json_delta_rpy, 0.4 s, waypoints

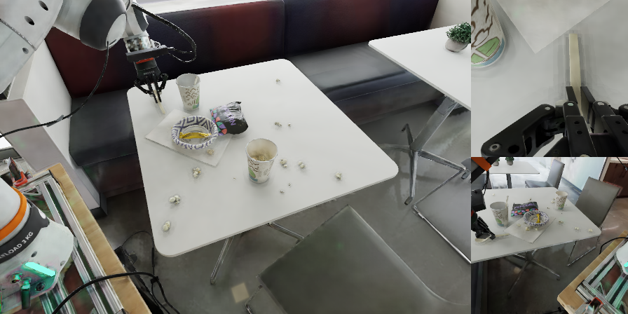R 494 379 23, -10 -47 -88, -97 23 -2, 11. Camera 173 -435 624, 44 49 -75, 75 -66 1

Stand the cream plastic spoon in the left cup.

{"arm": {"position": {"x": 5.4, "y": -8.9, "z": 85.4}, "rotation": {"roll": 10.9, "pitch": -13.3, "yaw": -19.5}, "grip": 0.00}}
